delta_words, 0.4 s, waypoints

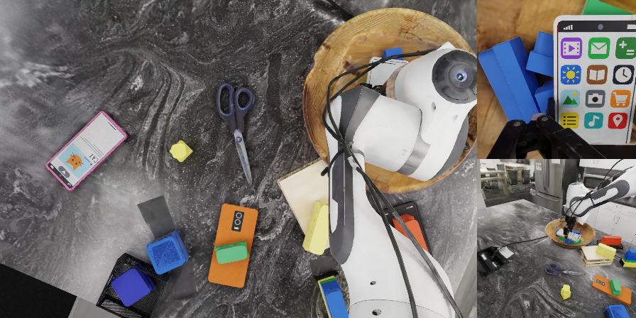R 293 924 108, 5 100 3, -99 4 14, 76. Camera 972, 0 100 -1, 100 0 0

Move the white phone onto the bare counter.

R left 40 up 56 away 5 ccw 5 close 40
